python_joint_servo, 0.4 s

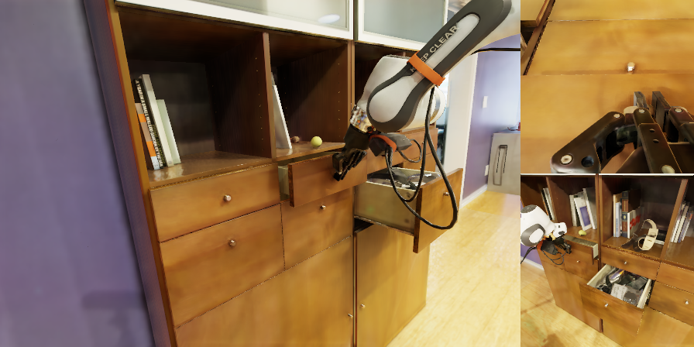R joints 10 -6 -1 -140 1 164 -2, 582 95 278, 48 9 -87, -19 98 0, 14. Camera -10 614 474, 90 -39 -22, -41 -91 -8
arm.servo_j([0.171, -0.099, -0.012, -2.450, 0.023, 2.871, -0.040])
arm.gripper.move(0.014)

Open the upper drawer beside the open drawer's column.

arm.servo_j([0.157, -0.404, -0.007, -2.720, 0.003, 2.775, -0.030])
arm.gripper.move(0.000)
